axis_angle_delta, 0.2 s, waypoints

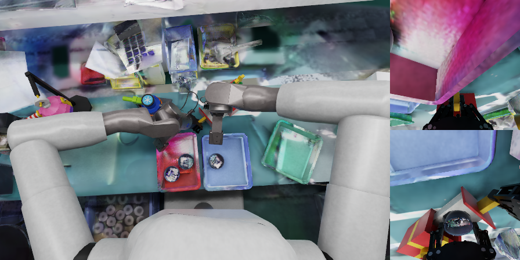R 452 -53 50, 26 -3 -97, 11 99 0, 61. L 394 20 38, 25 -33 -91, 79 61 0, 12. Camera 138 3 855, 27 4 -96, 1 -100 -4

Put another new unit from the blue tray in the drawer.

right position: 0.0 0.0 0.1; rotation: -0.15 -0.18 -0.97 1.0; gripper: 2.5
left position: -0.5 0.6 -0.6; rotation: 0.77 0.63 -0.05 1.2; gripper: 0.0
